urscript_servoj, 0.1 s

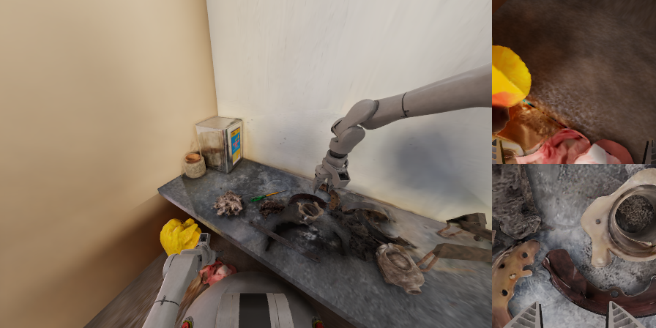R joints 78 -44 -151 -89 -28 44 34, 560 -350 121, 22 -12 -97, 3 99 -12, 55. L joints 66 -1 0 -102 1 55 -1, 435 217 -237, 50 -2 -87, -1 -100 2, 119. Base. Camera 43 24 604, 84 0 -54, 0 -100 0
servoj([1.3630, -0.7718, -2.6379, -1.5550, -0.4946, 0.7617, 0.6018]) # right
rq_move(138) # right
servoj([1.1606, -0.0182, 0.0025, -1.7781, 0.0119, 0.9662, -0.0149]) # left
rq_move(3) # left
set_base([0.000, 0.000, 0.0000])

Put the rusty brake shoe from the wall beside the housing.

servoj([1.2810, -0.8571, -2.5678, -1.3172, -0.7889, 0.9218, 0.2792]) # right
rq_move(135) # right
set_base([0.000, 0.000, -0.0004])
